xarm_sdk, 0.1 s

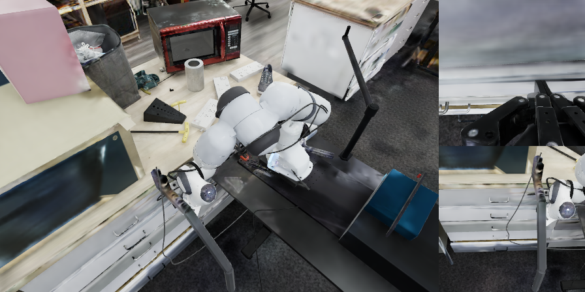R 448 -249 -214, 6 -59 -80, -99 3 -10, 0. Camera 760 334 921, -47 -46 -76, -70 71 0
arm.set_servo_cartesian([448.0, -248.7, -214.0, -172.6, -35.9, -96.3])
arm.set_gripper_position(1)

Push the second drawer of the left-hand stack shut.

arm.set_servo_cartesian([450.4, -228.7, -203.6, -172.1, -37.2, -96.6])
arm.set_gripper_position(388)
